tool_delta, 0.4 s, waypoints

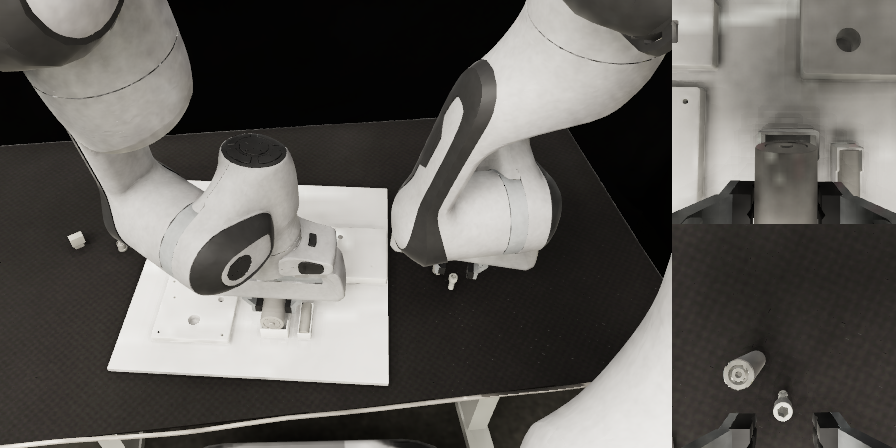R 181 676 552, 0 100 0, 98 0 -19, 32. L -84 681 490, 0 100 1, 100 0 -6, 32. Camera 726, 0 73 69, 100 0 0

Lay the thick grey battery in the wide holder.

R500500516500499501504 L504502504501500499468
